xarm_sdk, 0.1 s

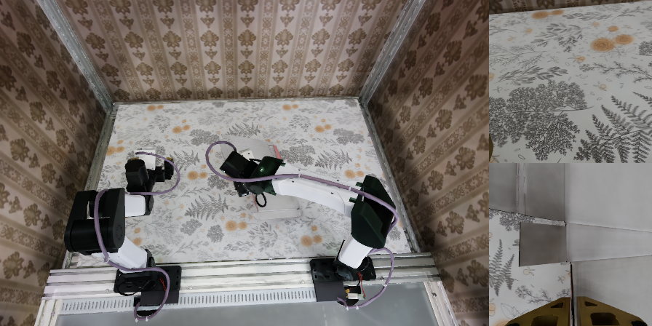R 262 -14 142, 47 7 -88, 27 -96 6, 1. L 393 321 84, 91 2 -41, -1 -100 -6, 93. Camera -146 25 935, 52 -3 -86, -5 -100 1
right.set_servo_cartesian([261.9, -14.2, 142.4, 175.9, -28.3, 17.6])
right.set_gripper_position(13)
left.set_servo_cartesian([392.8, 320.8, 83.8, -171.5, -65.4, -8.2])
left.set_gripper_position(848)

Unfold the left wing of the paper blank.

right.set_servo_cartesian([255.7, 7.2, 112.1, 179.7, -27.3, 16.5])
right.set_gripper_position(0)
left.set_servo_cartesian([393.0, 320.8, 83.9, -171.3, -65.4, -8.4])
left.set_gripper_position(850)
